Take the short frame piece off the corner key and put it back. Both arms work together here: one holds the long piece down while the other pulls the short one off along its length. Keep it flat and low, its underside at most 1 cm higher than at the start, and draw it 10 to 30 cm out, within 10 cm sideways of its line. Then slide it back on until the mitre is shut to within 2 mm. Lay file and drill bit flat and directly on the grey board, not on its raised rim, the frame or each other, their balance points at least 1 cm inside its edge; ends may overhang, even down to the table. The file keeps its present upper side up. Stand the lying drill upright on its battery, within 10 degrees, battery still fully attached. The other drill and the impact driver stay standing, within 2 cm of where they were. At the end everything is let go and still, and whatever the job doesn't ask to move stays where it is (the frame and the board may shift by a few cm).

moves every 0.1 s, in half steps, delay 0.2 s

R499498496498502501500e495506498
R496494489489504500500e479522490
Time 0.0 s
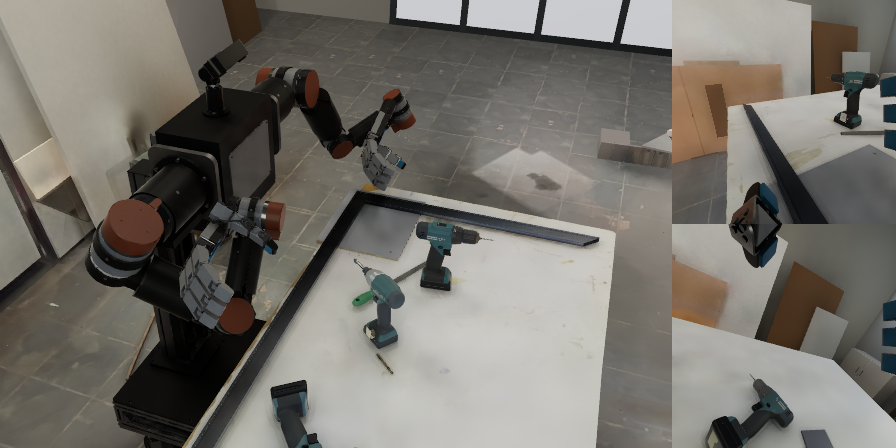C534 R463722531588537469543471586141e442779558 L556786749587538468480467408145e506792798

R491492482477508502500e456542478
R493492481467508508500e434558471
R500490487457504511500e411566467
R511496502450498516500e389568464
R527510522447490524500e370562465
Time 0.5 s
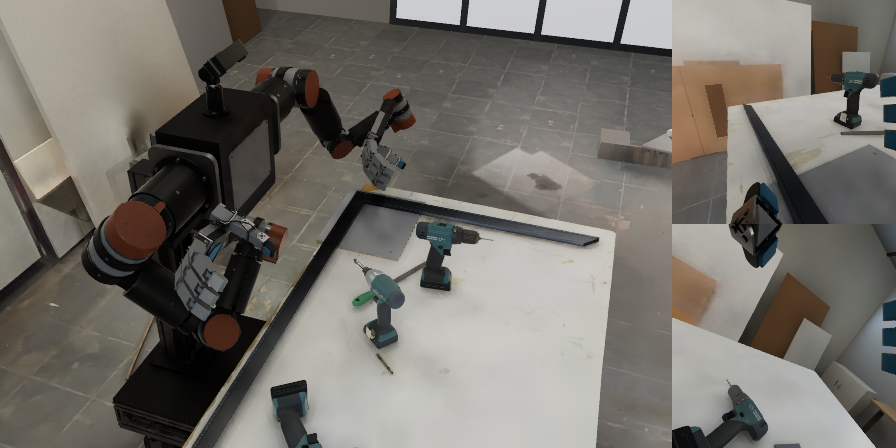C534 R462719528585531458546490588141e431788553 L556786749587538468480467408145e506792798

R545532541446480533500e353552466
R556562560446468539500e343536466
R558594577453460545500e341516467
R553620585463456550500e349498472
R537638589472454553500e363484476
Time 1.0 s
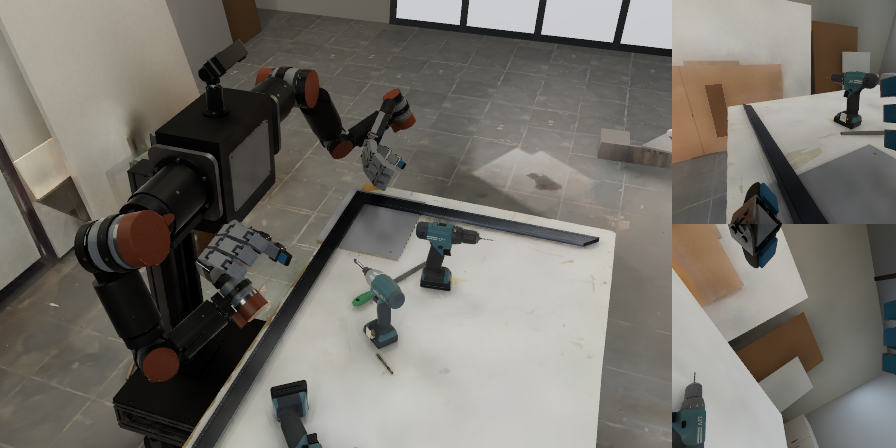C534 R473727540587532462522545587141e395801544 L556786749587538468480467408145e506792798

R518642583480456550500e380474476
R500628570488462543500e405470479
R491602552493474534500e433474486
R492562531497486520500e463484492
R495522510498494507500e486494497
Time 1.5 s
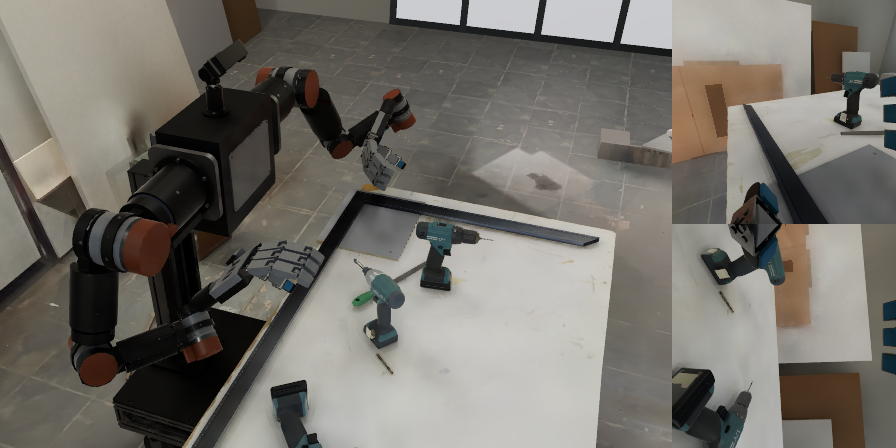C534 R480761562577562487465559573141e364797538 L556786749587538468480467408145e506792798

hold
hold
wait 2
R505500509500496500500e506502500
R517500534500486500500e519506495
R530498570501474502500e541510489
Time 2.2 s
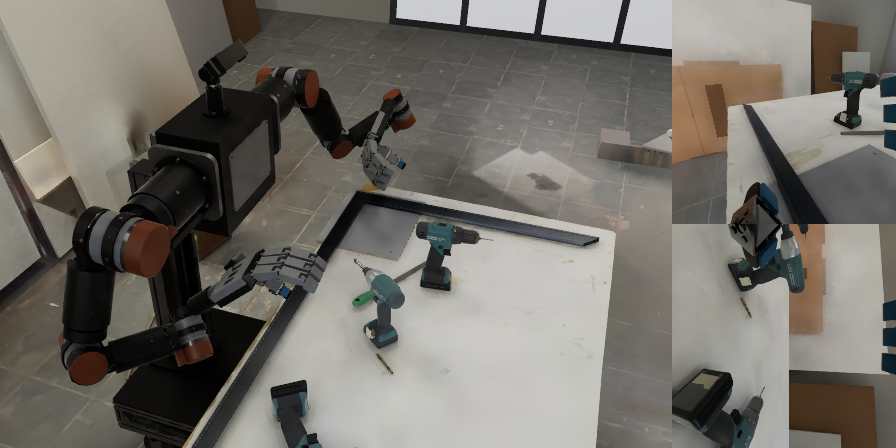C534 R479766565574567490458557571141e361795537 L556786749587538468480467408145e506792798

R538498603499460503500e560510484
R538502631497450503500e573508479
R530510647493444509500e587504476
R519520657488438513500e597498473
R504532656485438516500e605488472
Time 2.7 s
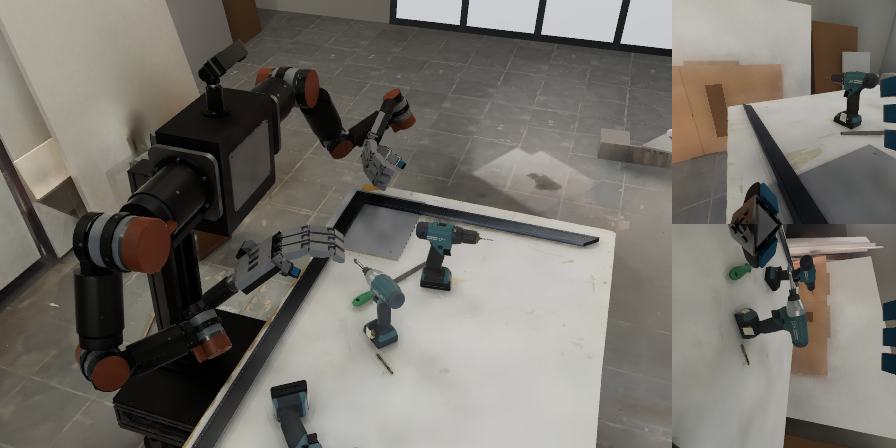C534 R487767592570570515434555550141e375797533 L556786749587538468480467408145e506792798

R490548646478440521500e609478471
R477564628473442525500e609468471
R471578600469448526500e603458473
R468588569464456528500e597452475
R471590538462464529500e588446478
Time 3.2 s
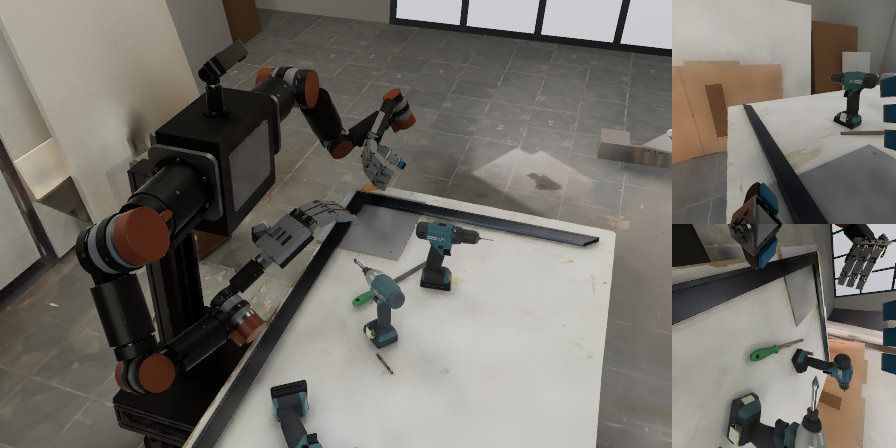C534 R484781631537587533409541494141e402792526 L556786749587538468480467408145e506792798

R475586513464472528500e576446481
R483576494467482525500e561450486
R489560483472488521500e547456489
R493544481478494515500e533466492
R499524485486498507500e515486499
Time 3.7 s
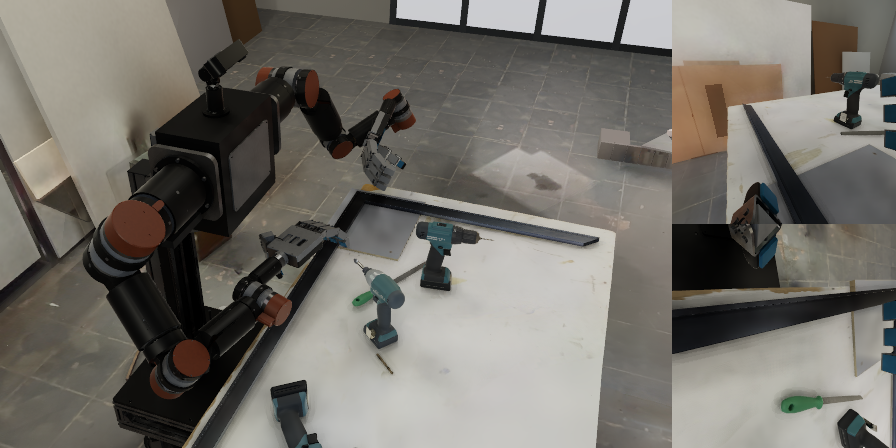C534 R476804637505600509408508460141e422779521 L556786749587538468480467408145e506792798

R500506496e506494498
hold
hold
hold
hold
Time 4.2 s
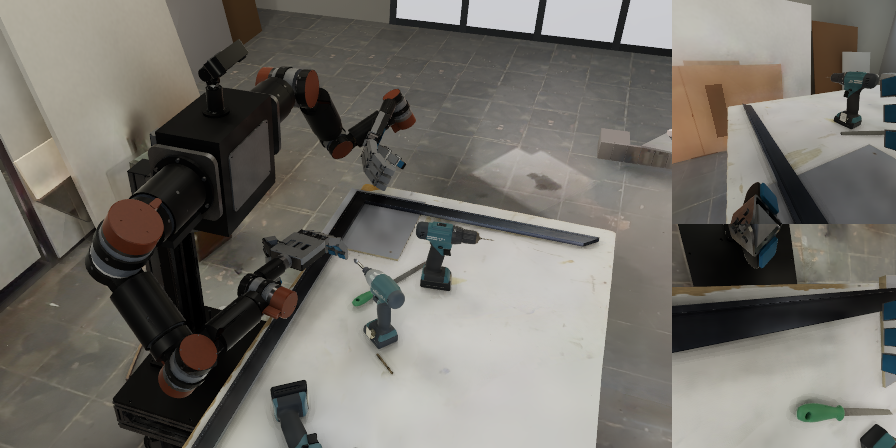C534 R476809635499600500409499458141e427775520 L556786749587538468480467408145e506792798

R498504501500500500461 L500500500500500500460
R498506501500500500460 L500500500500500500460
R498508501500500500507 L500500500500500500462e486494533
R496508501 L500500500500500500460e484492544
R496506501 L498504501503500501510
R499506503
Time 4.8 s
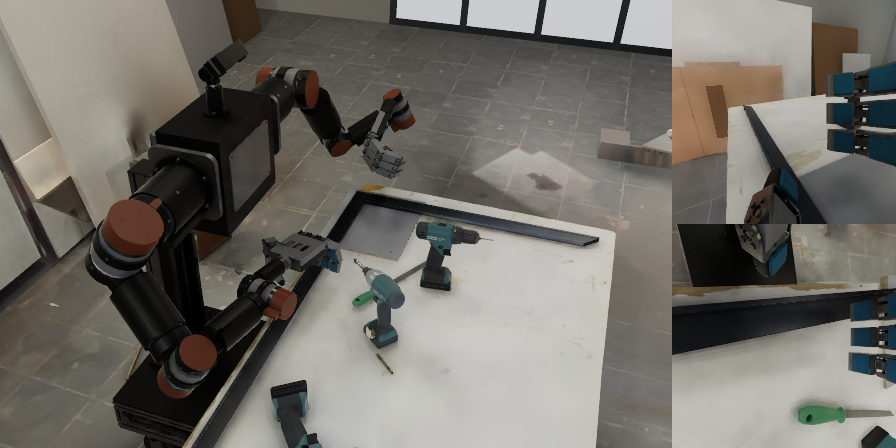C534 R475810635499600500409499458097e426775520 L556786748587538468480467408052e505792801

R499504503 Le485490540
R498504501500500500487 Le484486549
R500504500500500500487 L496504501
R500506500
R500506500
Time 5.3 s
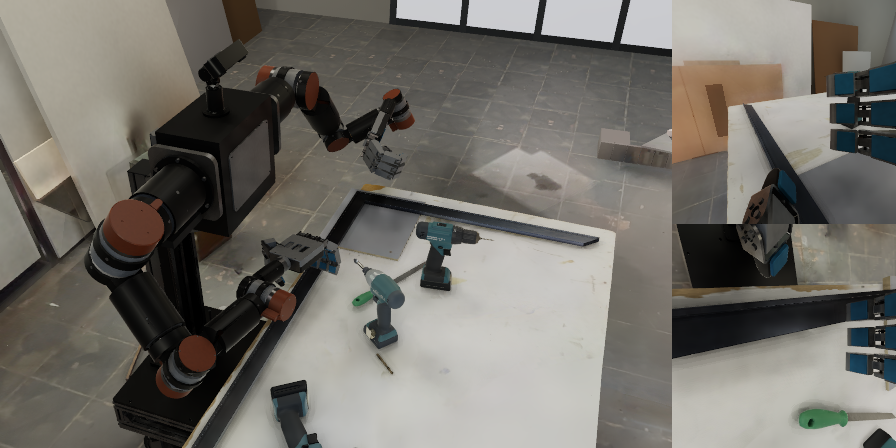C534 R475811635499600500409499458087e426776521 L556786749587538468480468407057e503790807

R499506498 Le490488531
R499506498 Le490488529
R502504499
R502504499
R500506500
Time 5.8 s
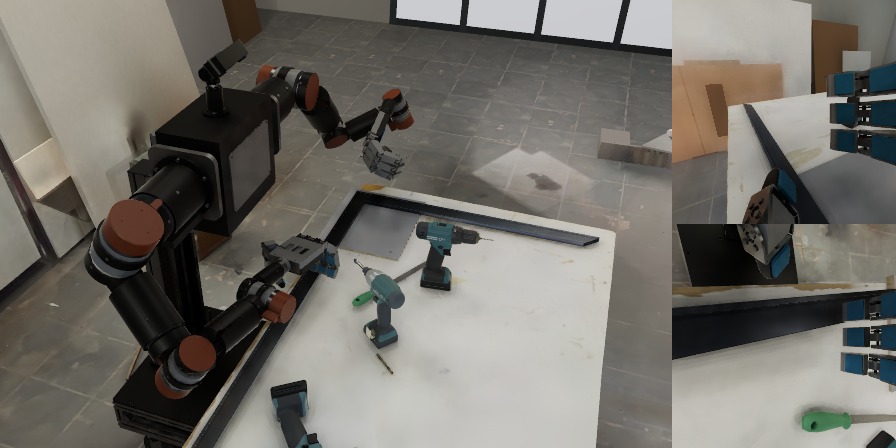C534 R475813635499600500409499458083e426776520 L556786749587538469480468407057e502789810

R500506500
hold
hold
hold
hold
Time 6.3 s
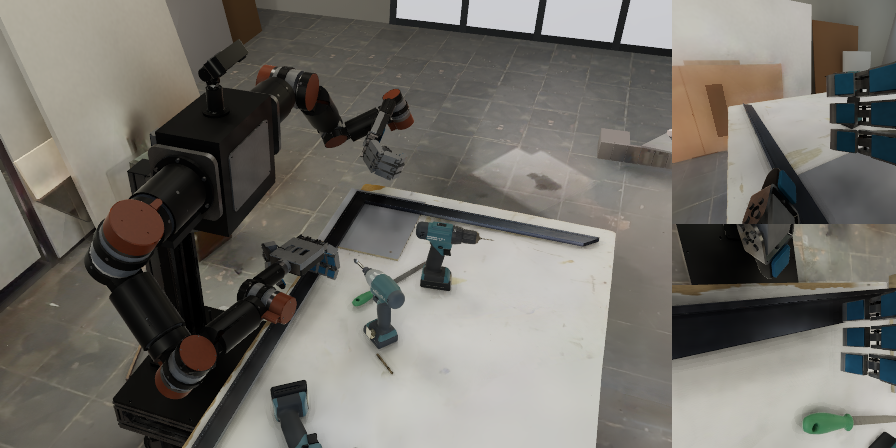C534 R475814635499600500409499458083e426776520 L556786749587538468481468407057e502789810

R500502500
R500504500
R500504500
R500506500
R500506500
R500504500
R500504500
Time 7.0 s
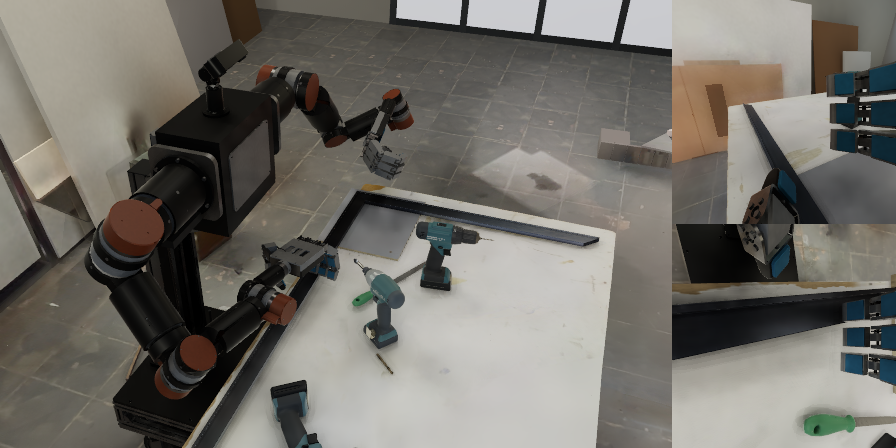C534 R475815635499600500409499458083e426776521 L556786749587538468480468407057e502789811

R500504500
R500504500
R500504500
R500504500
R500506500
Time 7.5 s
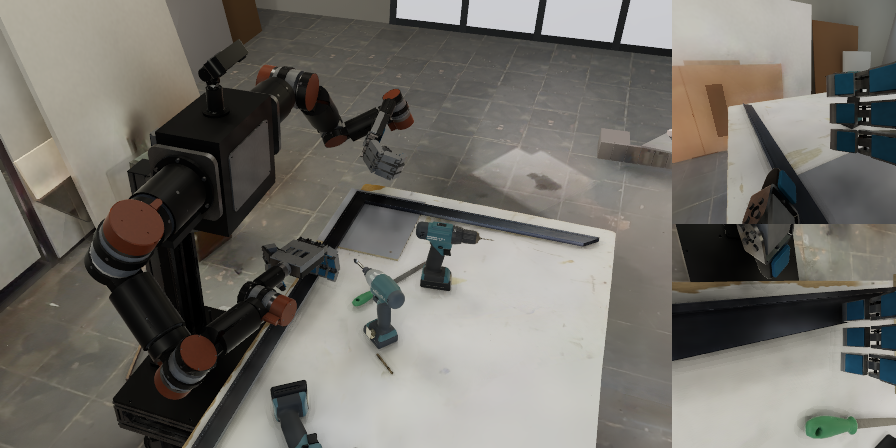C534 R475816635499600500409499458083e426776521 L556786749587538468480468407057e502789811

R500504500
R500500500
hold
R500498500
R500496500
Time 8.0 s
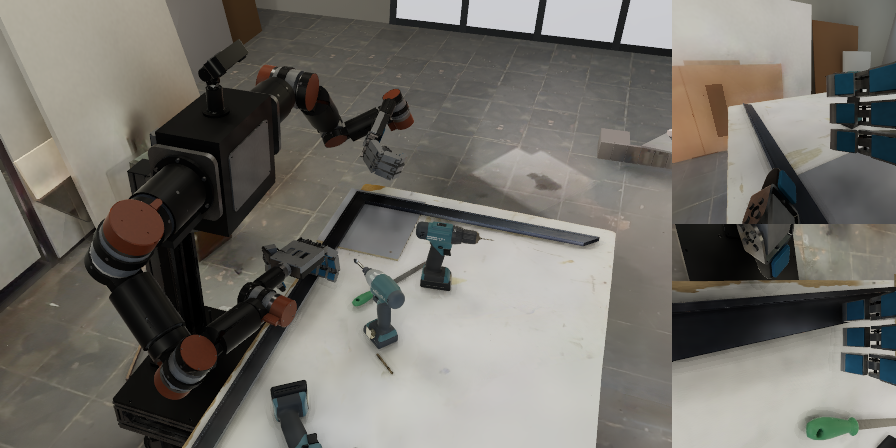C534 R475816635499600500409499458083e426776521 L556786749587538468480468407057e502789811

hold
hold
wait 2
R500502500
R500504500
R498506501
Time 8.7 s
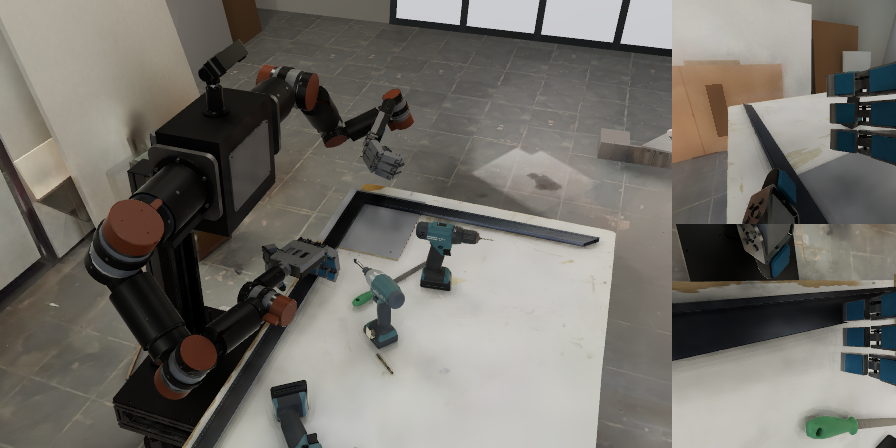C534 R475816635499600500409499458084e426776521 L556786749587538468480468407057e502789811

R500504500
hold
hold
hold
hold
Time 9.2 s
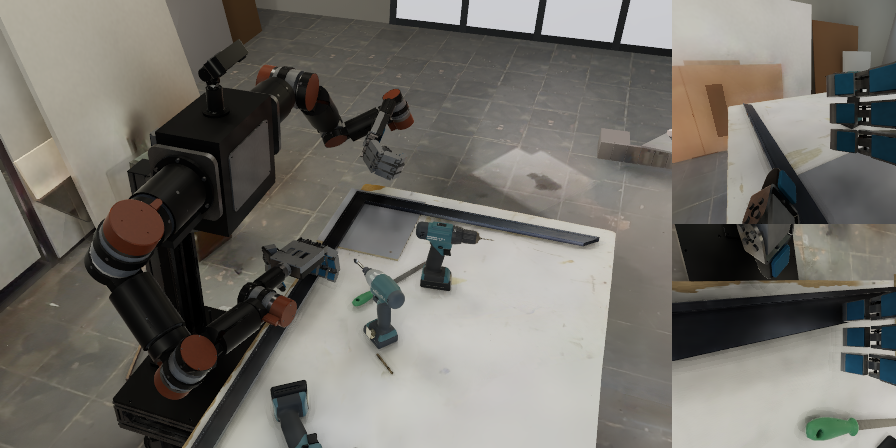C534 R475816636499600500409500458084e426776521 L556786749587538468480468407057e502789811

R499504498
R499504498
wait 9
R500504500
R500504500
R499504498
R499504498
hold
hold
hold
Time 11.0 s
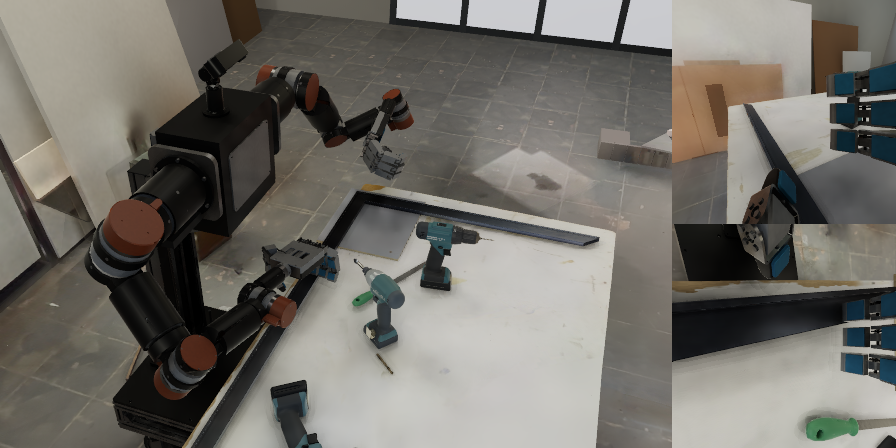C534 R475816636499600501409500458084e426776521 L556786749587538468480468407057e502789810

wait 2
L504500499499502498500e502500499
L510502492502502493500e509498495
L517502483508504486500e515496488
L526500473510508481500e526490484
L534498466512510474500e531488480
L537498461516512469500e536484476
L542494457519516463500e541480472
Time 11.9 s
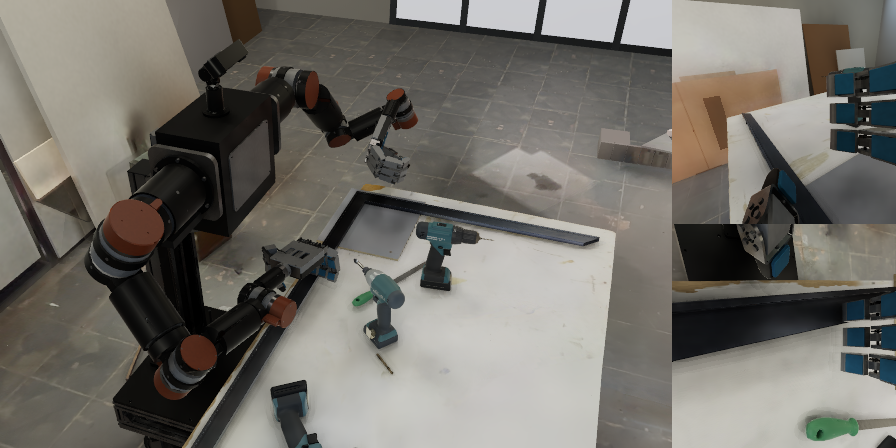C534 R475816636499600501409500458084e426776521 L560787745589531467474474407057e505788809

L545488454521518458500e547474470
L546482451524520455500e548468468
L548476450527524452500e551460466
L546470451531528450500e551454466
L545466456533528450500e550450467
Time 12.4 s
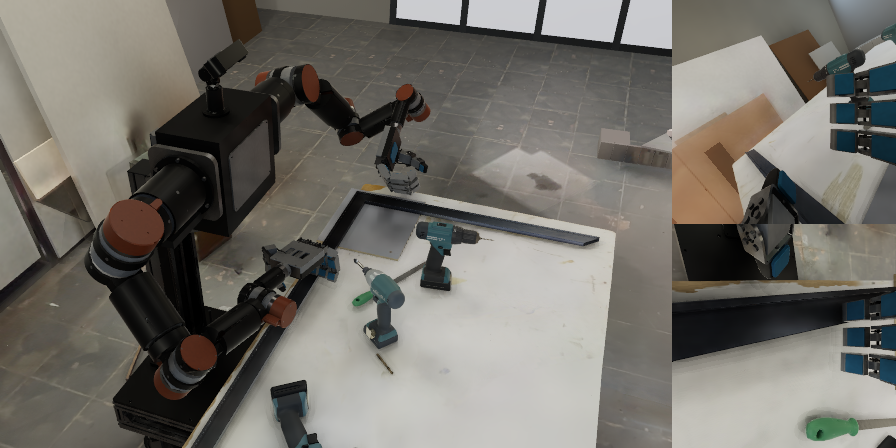C534 R475816636499600501409500458084e426776521 L573784732588501453454510412057e517780800

L545460460534528447500e546446468
L543456465536530448500e544442469
L541450472539528449500e540438470
L540446481540526451500e535436474
L538444488540526453500e532436476
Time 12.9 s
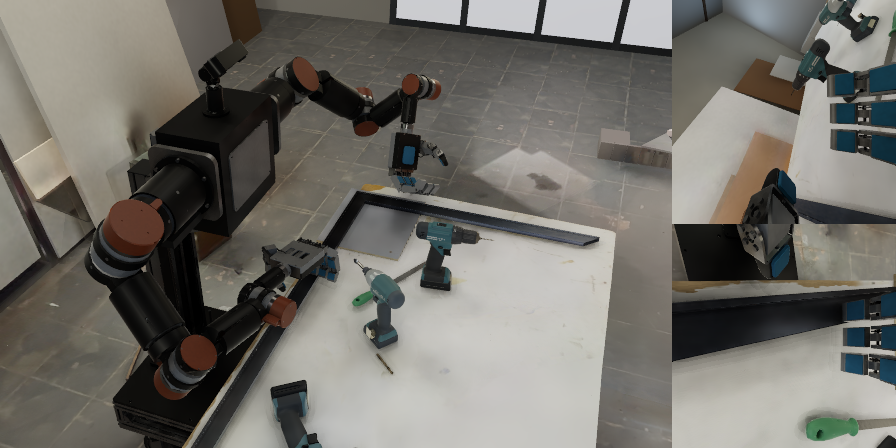C534 R475816636499600501409500458084e426776521 L584776722569483430448556435057e529768792

L537442495540522458500e526436478
L534440500539518460500e521438482
L529440504536514465500e518442485
L524444508532512471500e512448487
L521450511529510474500e509456490
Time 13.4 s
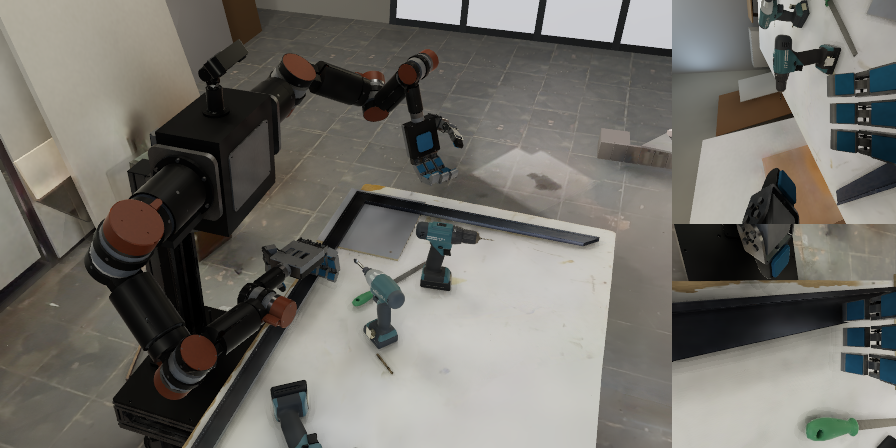C534 R475816636499600501409500458084e426776521 L594760719542492410473594479057e537750786

L517460511522506479500e506464493
L514470508516504486500e504474494
L508482504510502492500e502484495
L503492501e501494497
hold
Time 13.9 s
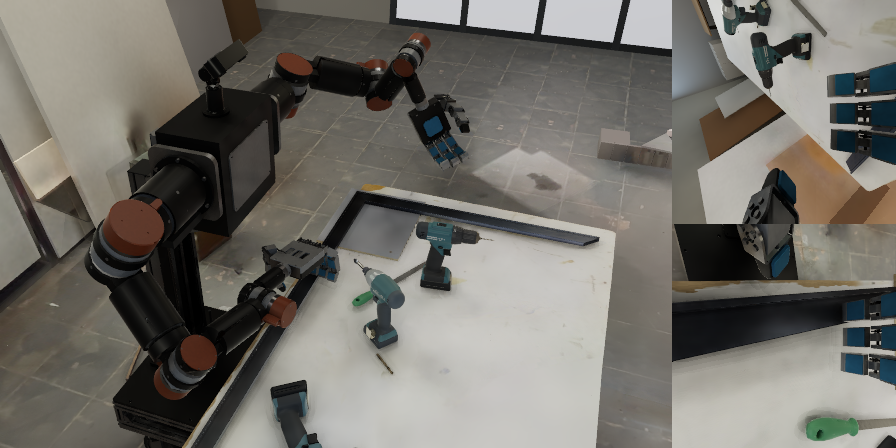C534 R475816636499600501409500458084e426776521 L599750722535505407491600501057e539741784

hold
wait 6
L499508498503500501500e499502498
L499530498511504500500e500508494
L499558496523508500500e498518488
L499582496534510500500e496522482
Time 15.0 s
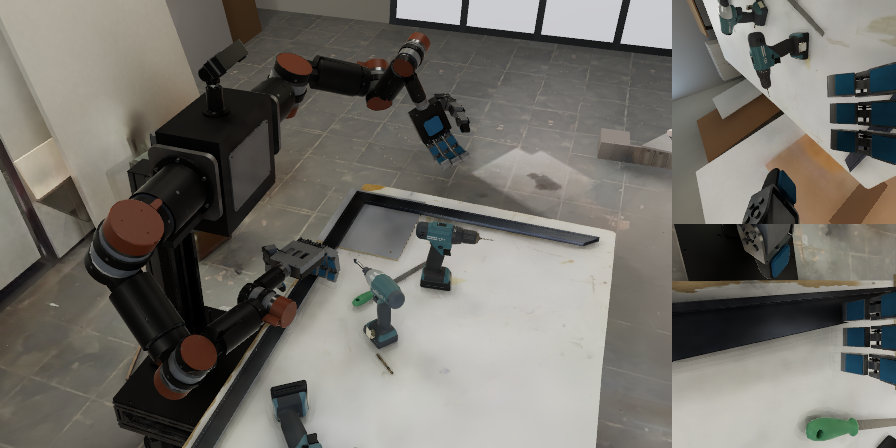C534 R475816636499600501409500458084e426776521 L599751722535507407491599504057e539741783

L496602500543516501500e494528479
L491616505550520503500e492534477
L487622511556522503500e490538474
L480620516562526501500e488540473
L478614521566530499500e486542473
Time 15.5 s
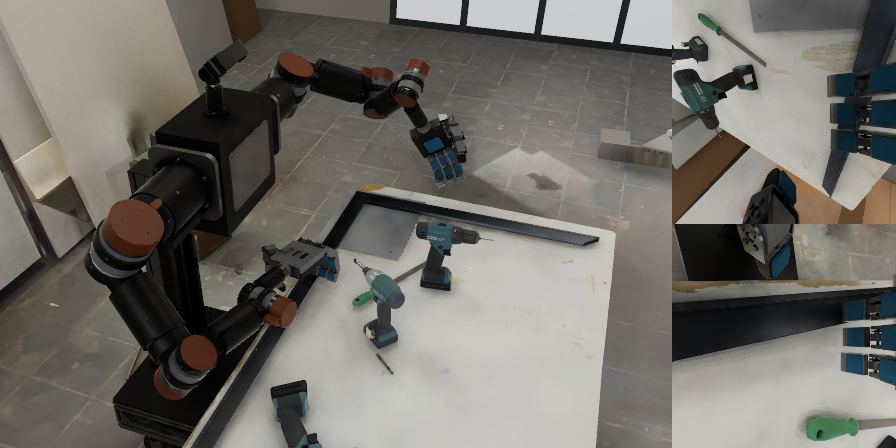C534 R475816636499600501409500458084e426776521 L598773722523539411493592538057e538747779

L477602525568532499500e484540474
L478586527568532499500e482538475
L479570525567532497500e483536476
L480552522562532494500e482534479
L483536517556530495500e483530483
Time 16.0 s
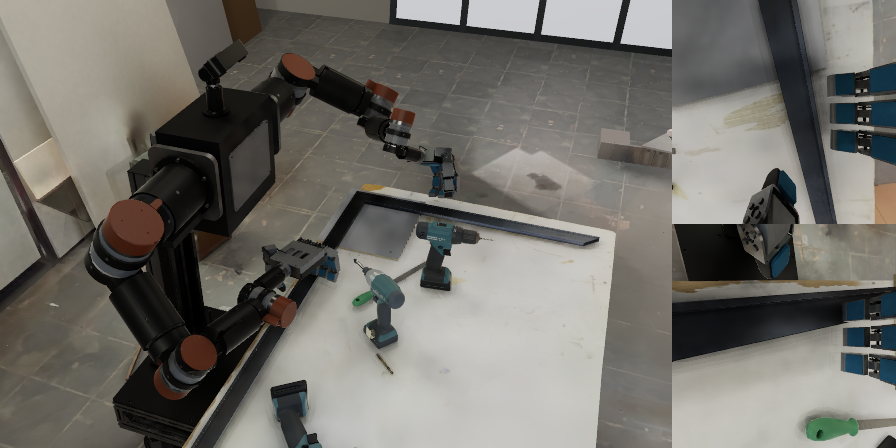C534 R475816636499600501409500458084e426776521 L592804730501589454515545588057e533758771

L486524509547524495500e486526484
L491514503538520494500e486520486
L492508501528516494500e490514491
L496504500516508496500e493508494
L497502499506502500500e499504496
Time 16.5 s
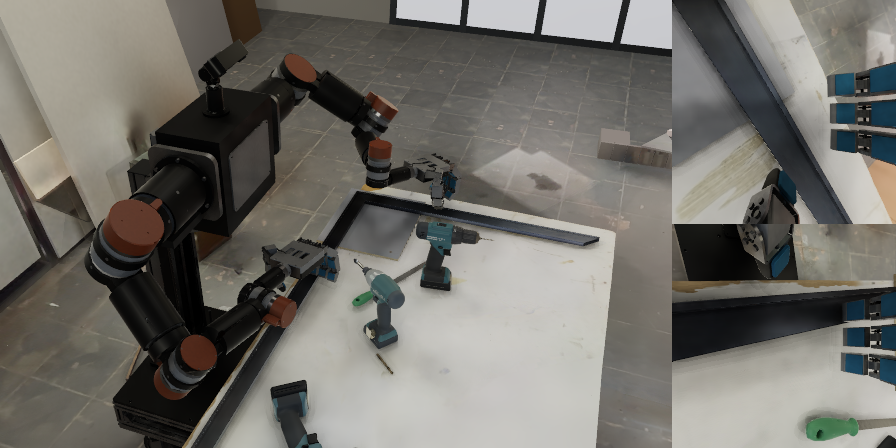C534 R475816636499600501409500458084e426776521 L589811733500600496536504593057e530765767

hold
hold
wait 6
L502514499e496508500
L504544499e485522495
L502552499e483526495
